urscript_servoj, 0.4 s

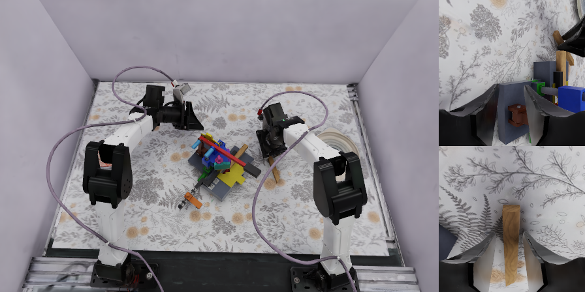R joints 18 126 92 -42 -1 3, 420 -163 17, 25 9 -96, 27 -96 -2, 33. L joints -8 131 100 -19 49 -7, 499 104 88, 31 -80 -51, -47 -60 65, 32. Camera -5 10 909, 46 2 -89, 2 -100 0
servoj([0.3137, 2.1931, 1.6137, -0.7272, -0.0140, 0.0456]) # right
rq_move(164) # right
servoj([-0.1469, 2.2894, 1.7383, -0.3369, 0.8555, -0.1197]) # left
rq_move(167) # left

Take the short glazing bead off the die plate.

servoj([0.3170, 2.1912, 1.6184, -0.7348, 0.0011, 0.0515]) # right
rq_move(165) # left
